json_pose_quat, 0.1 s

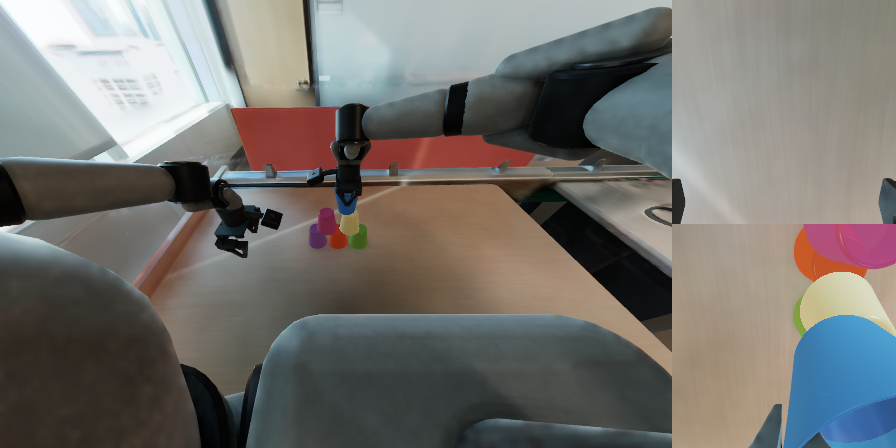R 502 27 265, 4 -1 -100, 100 0 4, 5. L 389 303 218, 0 1 -100, -100 1 0, 84. Base. Camera 64 60 628, 69 0 -72, 0 -100 0
{"right": {"position": [0.502, 0.027, 0.265], "rotation": [0.015, 0.709, 0.705, 0.011], "gripper": 0.005}, "left": {"position": [0.389, 0.303, 0.218], "rotation": [0.002, -0.703, 0.711, 0.003], "gripper": 0.084}, "base": [0.000, 0.000, 0.000]}

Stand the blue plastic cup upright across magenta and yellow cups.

{"right": {"position": [0.515, 0.039, 0.270], "rotation": [0.017, 0.708, 0.705, 0.013], "gripper": 0.000}, "left": {"position": [0.384, 0.302, 0.221], "rotation": [0.005, -0.705, 0.709, 0.001]}}
